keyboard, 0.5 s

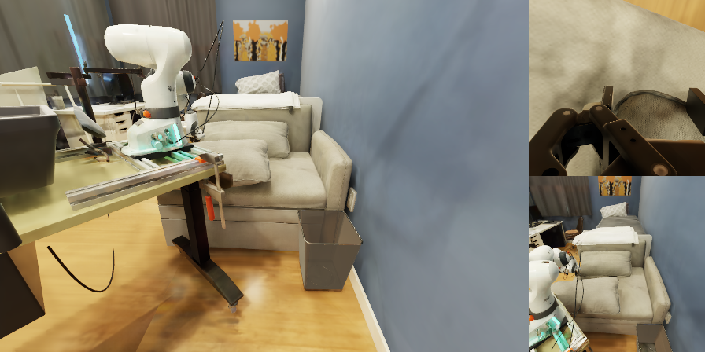R -520 480 1573, -8 92 38, -18 -39 90, 67. Camera 991, 0 40 92, 100 0 0

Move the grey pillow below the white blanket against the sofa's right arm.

> d5 w1 e1 x1
